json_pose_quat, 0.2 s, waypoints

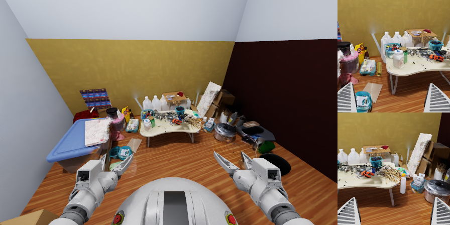R 336 -262 270, 94 -1 -34, -1 -100 1, 119. L 334 267 255, 93 2 -37, 2 -100 0, 119. Base. Camera 37 24 706, 84 0 -55, 0 -100 0
{"right": {"position": [0.336, -0.262, 0.270], "rotation": [0.005, 0.820, -0.001, 0.572], "gripper": 0.119}, "left": {"position": [0.334, 0.267, 0.255], "rotation": [0.005, -0.826, -0.007, -0.563], "gripper": 0.119}, "base": [0.000, 0.000, 0.000]}

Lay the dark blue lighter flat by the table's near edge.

{"left": {"position": [0.333, 0.267, 0.255]}, "base": [0.010, 0.000, -0.010]}
